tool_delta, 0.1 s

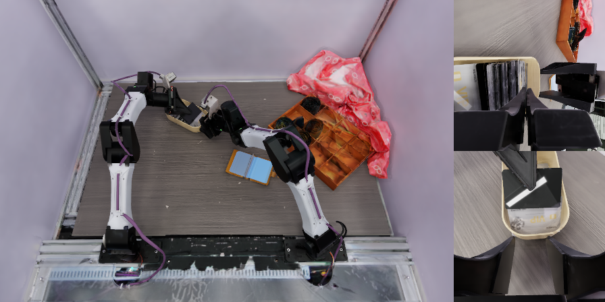R -103 924 642, -76 40 52, 57 1 82, 50. L -174 903 697, 89 41 20, 45 -84 -30, 2. Camera 966, -1 87 49, 100 2 0

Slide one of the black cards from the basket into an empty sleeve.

R500500500500500500499 L500501500500501501498
